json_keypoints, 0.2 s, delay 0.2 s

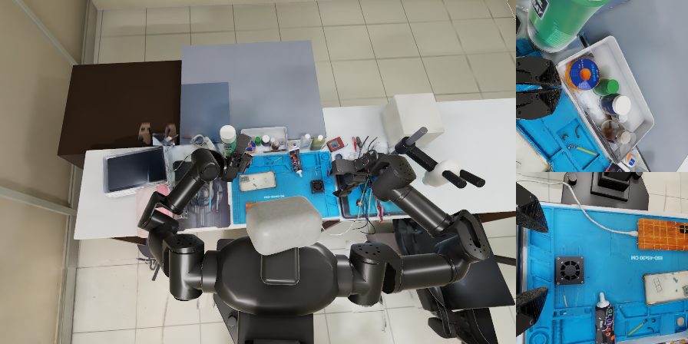R 346 -251 124, -4 34 -94, 99 11 0, 71. L 487 102 57, 55 -24 -80, -42 -91 -1, 0. Camera 13 52 1230, 32 0 -95, 3 -100 1
{"right": {"points": [350.5, -292.2, 236.7, 300.7, -256.1, 124.1, 391.1, -246.0, 124.1]}, "left": {"points": [420.4, 130.9, 152.6, 482.4, 92.4, 56.8, 490.8, 110.6, 57.0]}}

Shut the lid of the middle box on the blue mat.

{"right": {"points": [350.7, -292.5, 236.7, 300.8, -256.4, 124.2, 391.3, -246.2, 124.1]}, "left": {"points": [396.8, 125.6, 119.5, 457.8, 86.4, 23.3, 466.3, 104.4, 23.4]}}
